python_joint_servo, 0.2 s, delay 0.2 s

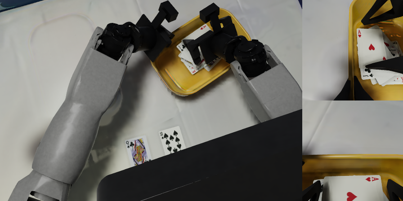R joints 16 -15 5 112 -11 -46 8, 495 -197 45, 70 25 -68, 28 -96 -6, 89. L joints 18 18 -43 -92 1 42 45, 509 -115 60, 12 -71 -69, -95 -28 12, 4. Camera 158 54 990, 21 -7 -97, -32 -95 0
right.servo_j([0.287, -0.269, 0.090, 1.951, -0.185, -0.803, 0.147])
right.gripper.move(0.089)
left.servo_j([0.321, 0.320, -0.756, -1.599, 0.013, 0.725, 0.791])
left.gripper.move(0.004)

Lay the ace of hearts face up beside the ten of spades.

right.servo_j([0.289, -0.276, 0.104, 1.939, -0.201, -0.786, 0.123])
right.gripper.move(0.090)
left.gripper.move(0.000)
